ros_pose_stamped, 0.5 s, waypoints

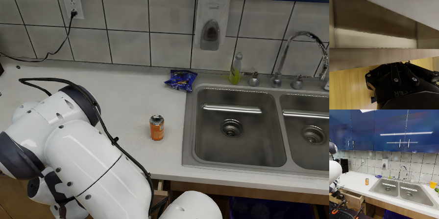R 337 281 66, 32 -43 -84, -4 -90 44, 0. Camera -197 -7 1177, 69 7 -72, 9 -100 0
pose: {position: {x: 0.3367, y: 0.2812, z: 0.0661}, orientation: {x: 0.960, y: 0.019, z: 0.161, w: 0.228}}
gripper: {position: 0.0000}

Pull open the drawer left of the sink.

pose: {position: {x: 0.2731, y: 0.2756, z: 0.0645}, orientation: {x: 0.962, y: 0.026, z: 0.121, w: 0.244}}
